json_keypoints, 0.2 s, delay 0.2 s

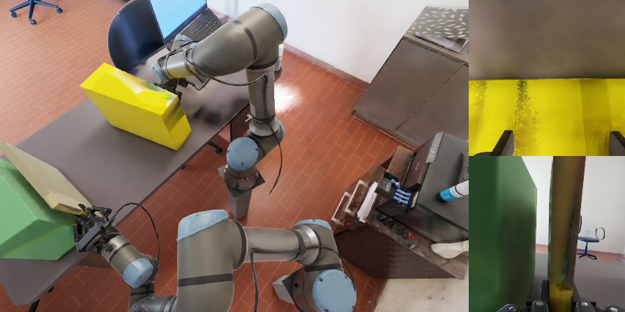R -579 336 118, -37 93 1, 92 37 12, 19. L -193 658 66, -67 -45 -58, 56 -83 1, 88. Camera -232 -96 881, 23 41 -88, 87 -49 0
{"right": {"points": [-534.5, 224.7, 117.0, -597.5, 328.8, 115.8, -561.0, 343.3, 120.3]}, "left": {"points": [-111.7, 712.6, 135.7, -162.6, 613.4, 66.0, -222.4, 702.8, 65.4]}}

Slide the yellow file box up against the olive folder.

{"right": {"points": [-533.8, 226.9, 117.5, -589.5, 333.9, 117.4, -567.8, 342.6, 120.6]}, "left": {"points": [-167.3, 666.9, 132.5, -223.7, 570.8, 62.7, -278.3, 663.5, 62.2]}}
